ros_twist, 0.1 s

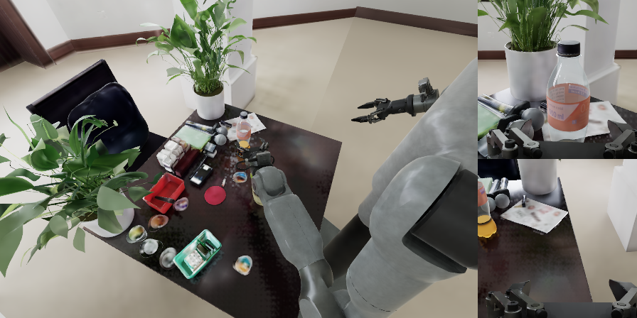R 286 -341 236, 77 20 -60, 25 -97 -1, 89. L 522 35 167, 82 -48 -31, -50 -87 1, 89. Camera 84 484 848, 45 -41 -79, -68 -74 0

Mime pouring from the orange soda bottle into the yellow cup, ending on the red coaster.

right_twist: {linear: {x: 0.000, y: 0.000, z: 0.000}, angular: {x: 0.00, y: 0.00, z: 0.00}}
right_gripper: {position: 0.089}
left_twist: {linear: {x: 0.006, y: 0.000, z: -0.001}, angular: {x: 0.00, y: 0.00, z: 0.00}}
left_gripper: {position: 0.089}
